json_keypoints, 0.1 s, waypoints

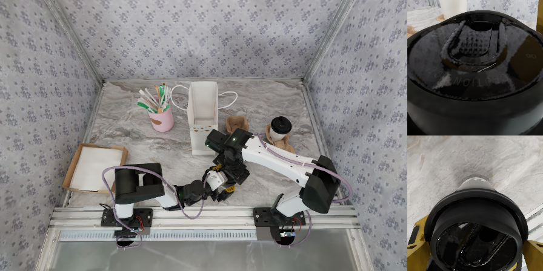R 143 -105 129, -1 0 -100, -69 -72 0, 77. L 139 -97 64, 50 -82 -27, -86 -52 -1, 75. Camera -166 -11 952, 50 1 -87, 0 -100 -1
{"right": {"points": [144.0, -105.4, 248.7, 176.9, -70.0, 128.6, 109.7, -140.3, 128.8]}, "left": {"points": [79.2, 1.9, 96.5, 98.2, -121.6, 64.2, 179.9, -72.4, 64.7]}}

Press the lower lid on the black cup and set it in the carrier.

{"right": {"points": [142.2, -108.8, 247.6, 172.8, -75.3, 127.3, 109.7, -142.8, 127.9]}, "left": {"points": [79.4, 1.4, 96.9, 90.6, -126.8, 65.1, 187.4, -69.0, 65.8]}}
